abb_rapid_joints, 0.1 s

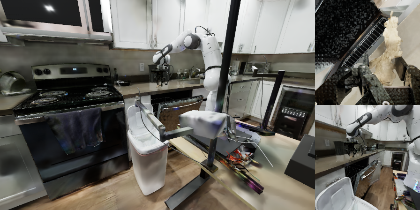R joints 7 22 -6 -98 3 119 58, 650 11 55, -3 0 -100, 85 53 -3, 43. Camera -461 827 323, 77 -54 -34, -58 -82 0
MoveAbsJ [6.6,21.9,-6.4,-98.0,2.9,118.5,57.6], vmax, fine, tool0;
g_MoveTo 43.4;

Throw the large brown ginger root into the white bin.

MoveAbsJ [8.3,16.0,-5.0,-106.9,2.3,122.6,56.3], vmax, fine, tool0;
g_MoveTo 3.2;
